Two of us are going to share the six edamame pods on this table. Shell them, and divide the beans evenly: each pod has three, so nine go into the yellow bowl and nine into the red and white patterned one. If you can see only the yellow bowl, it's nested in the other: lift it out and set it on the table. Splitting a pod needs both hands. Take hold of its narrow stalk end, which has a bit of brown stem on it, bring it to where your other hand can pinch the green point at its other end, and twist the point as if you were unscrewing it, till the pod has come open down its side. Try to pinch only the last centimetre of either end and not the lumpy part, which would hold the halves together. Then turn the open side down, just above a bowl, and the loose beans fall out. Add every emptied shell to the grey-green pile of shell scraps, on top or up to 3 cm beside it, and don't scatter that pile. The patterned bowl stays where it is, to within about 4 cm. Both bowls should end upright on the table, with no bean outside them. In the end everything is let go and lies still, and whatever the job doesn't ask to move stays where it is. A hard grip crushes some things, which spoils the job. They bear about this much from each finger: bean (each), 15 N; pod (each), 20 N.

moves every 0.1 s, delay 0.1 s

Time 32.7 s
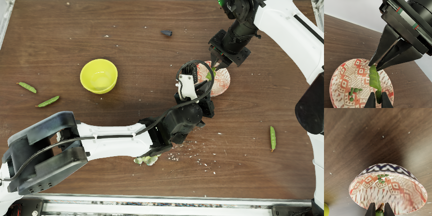C569 R538662343475596490576513436009 L533660330552523582580453462006

R499499500500500500540 L499505499
R500499501501500500534 L499502499
R501499501501500500509 L500492500
R505491502502501500506 L501486500502500497500
R510483502503502501500 L501487500502500497500
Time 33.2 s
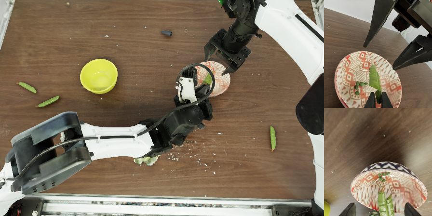C569 R537660344474596491576515436056 L532664329551527582582456463006

R521479498508502498500 L502474492504508496500
R533478495512502495500 L502461484506516496500
R543489482515500490500 L490450467509526499500
R546498478519497486500 L481435455513534500500
R546512472521493483500 L464436443517539502500
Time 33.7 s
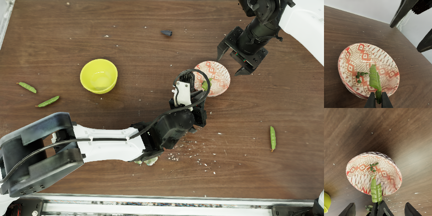C569 R547650334477597500576518437056 L527663320563530572577461449006

R544519472523491481500 L456442436521542502500
R542523472525489481500 L447460434524543504500
R538524471527488481500 L444475432526543505500
R536524470528487481500 L444488431527542504500
R535524471529487482500 L444494430527542503500
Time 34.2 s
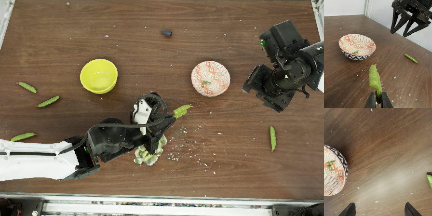C569 R564656313494598521586516452056 L501656297586529542548479415006

R533526474530487482500 L450505437526540502500
R530528476529487483500 L456513445525539502500
R524528482525487484500 L471521461521534502500
R519527487521488485500 L481527473517529502500
R513523494515491487500 L492526486513522502500
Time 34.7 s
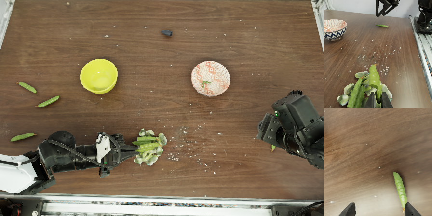C569 R573667296501589546595513473056 L482667281593533513514500401006

R510521496509493489500 L495523493510516502500
R507513502506497491500 L499507496509511499500
R506508505505499493500 L502497497507508497500
R505505506504500494500 L502497497504506497500
R506506505504501494500 L502497497503505497500
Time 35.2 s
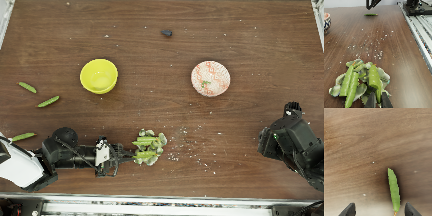C569 R574670293502586551598509480056 L480674280593536506503507400006

R506507504503501494500 L502497498502504498500
R506507504503501494500 L502497499502504498500
R506506503502501495500 L501497499501503498500
R504504503501501497500 L501497500
R502502502 L502497501
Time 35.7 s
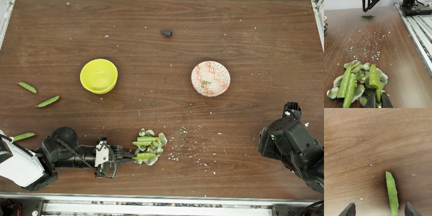C569 R576672294506585553598505480056 L480673279594535503500508400006

L502497501
L501498501
hold
hold
hold
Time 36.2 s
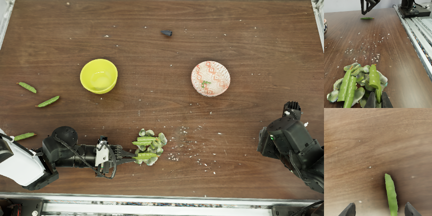C569 R576672295506584554598505480056 L481673279594533502500509400006

hold
hold
R502503497499500499495 L499501500500499500530
R503506495497500499495 L499501501500499500530
R505511492496500498495 L498501500500499501521
R507516488494501497495 L497501500
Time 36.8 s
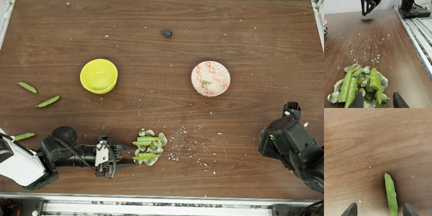C569 R576673294507585553598504480051 L481672279594533503500509400035

R507519485493500496495 L491496500500498500500
R506518485493500496495 L486490499500497499500
R505516486494500497495 L483482499501496497500
R503514487495501498495 L486473500503496495500
R503511489496501499495 L492478500502497496500
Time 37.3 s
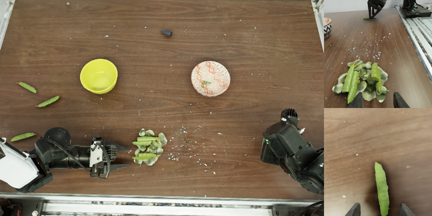C569 R579679290512588546598497481042 L477669279595531506503511401035

R501508491497502500495 L496488500
R501505494498502500495 L497499499
R500504495499502501495 L497505498496499502500
R500503496499502501495 L497504498496499502500
R501503496499502500495 L497504498496499502500
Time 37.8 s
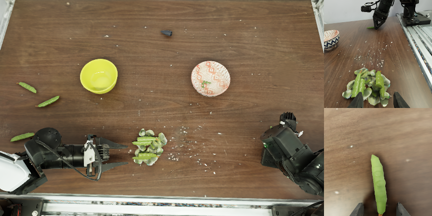C569 R579680288512589544598496481034 L476665280596527507504513401035

R501503496499501500495 L497504499497499502500
R501503496499501500495 L498502499
R502502496498501500495
R502502496
R503502496
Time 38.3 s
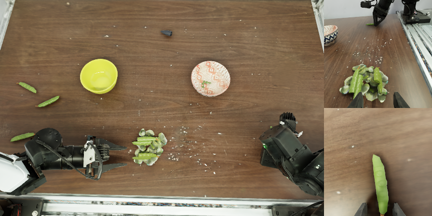C569 R578680288512589545598497480027 L475666279595530507505510401035

R502502496
R502502496
R502502496
R502502496
R502502496
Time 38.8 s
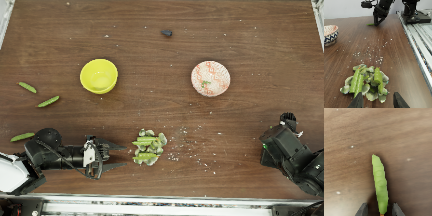C569 R578680288512589545598497480026 L475666279595530508505510401035

R502502497
R501501498
R501501498
R501501498
R501501498
R501501498
R501501498
R501501498
R500501497
R500501497
R500501498
R501501498
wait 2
R501501499500500500495
R501501500500500500495
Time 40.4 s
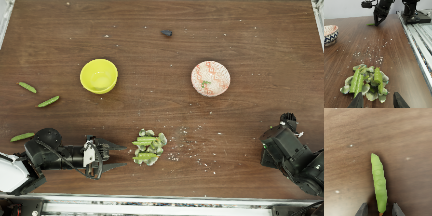C569 R578680288512589544598497480025 L475666279595530508505510401035

R501501500500500500495
R501501500500500499495
R500501500500500499495
R500500501501500499495
R501500502501500500495
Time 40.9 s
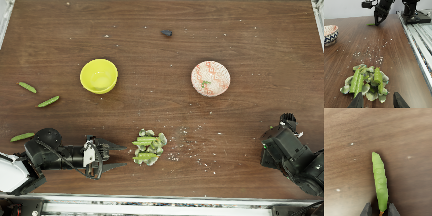C569 R578681288511589544598497480017 L475666279595530508505510401035

R501500502501501500495
R501500502501501500495
R500500501502500500495
hold
hold
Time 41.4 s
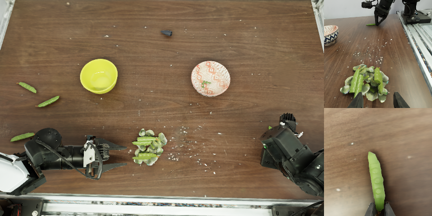C569 R578681288511589543598497480009 L475666279595530508505510401035

hold
hold
R498491508505502502500 L502495503502501499500
R495482515508503505500 L504491506503503499500
R486470525508499510500 L513486520506504499500
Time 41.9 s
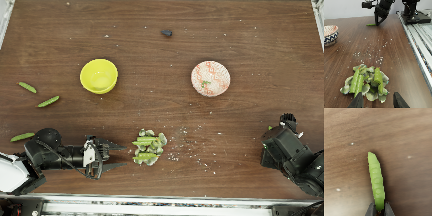C569 R578681287511589543598497480009 L475666280595529508505511401035

R475460534508494514500 L521483533509506500500
R461446549508484516500 L530486547511507501500
R449436561509474516500 L532493552511508504500
R443435566509463514500 L533502554509510506500
R441439566509454511500 L533511554507510508500
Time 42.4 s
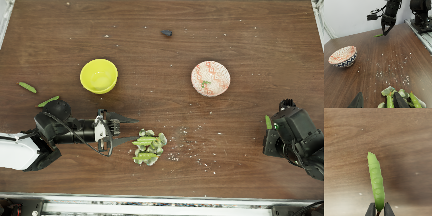C569 R572669298496591542600507494008 L488654299597521509503529404035

R439446564510447509500 L533514553506511509500
R436447565513443509500 L534514553506512508500
R433452565517440510500 L535514552507513507500
R432456565520439512500 L535516552507514506500
R436466562522439513500 L534520547507514506500
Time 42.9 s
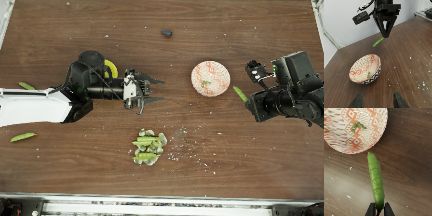C569 R555660317468590529584513552008 L504652325597522504494544410035

R440474559523440514500 L534521542507515505500
R453486549522447514500 L531522531506514505500
R465493540521454514500 L528523523505514504500
R478493529519465512500 L519523511503511504500
R486489526519474510500 L514521504502510503500
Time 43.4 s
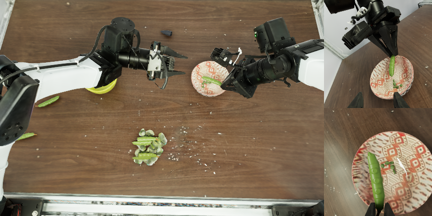C569 R543666330448585510541515590008 L517653341597522495483557420035

R487480524518483509500 L507519497499507503500
R487475523516490509500 L503515495498506503500
R488475523513494508500 L501514495497504503500
R488476523512496508500 L500513495497504503500
R489476523511498508500 L500512496497503503500
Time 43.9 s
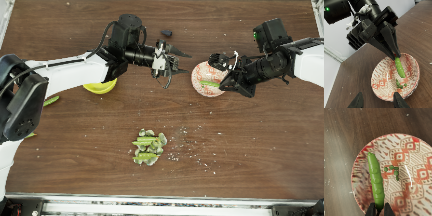C569 R543667330445583507528511595008 L519655342597523493480559422035

R489477522511498507500 L500512496496503502500
R490478521510499507500 L500511497496503502500
R492483518509499505500 L500510497497502502500
R495489511506500504500 L500506498
R498494506503500502500
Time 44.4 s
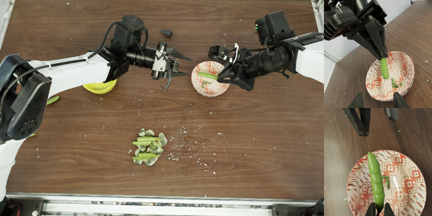C569 R541662336440579513526505596008 L519659341596525489477556421035

R499497502 L500497500
L500497501
L501496501
L501497501
L501497501
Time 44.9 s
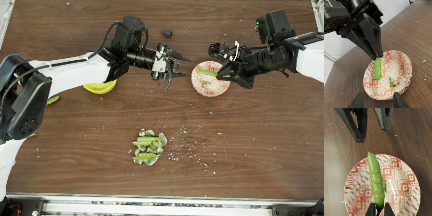C569 R540662336439578513526504596008 L519659341596525489476556421035

L500498501
L500498501
L500498501
L500498500
L503499499507502499495
L506500498514504498495
L511501497527508496495
L517504495537511495495
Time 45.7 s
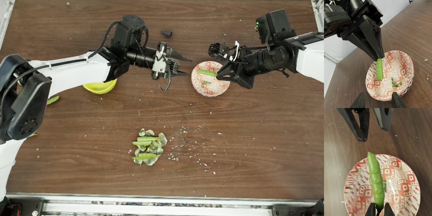C569 R540662336439578513526504596008 L519657341596525489476564427030

L519508493546514494495
L519511492553515494495
L514510493551514494495
L510507495548513494495
L507505497539510495495
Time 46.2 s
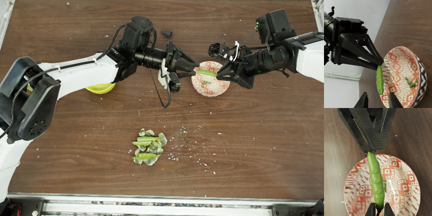C569 R540662336439578513526504596008 L525658340596523487475594476022

L506505497531508496500
L505507496519505498500
L504508496511503499500
L504508495505502500500
L503507496
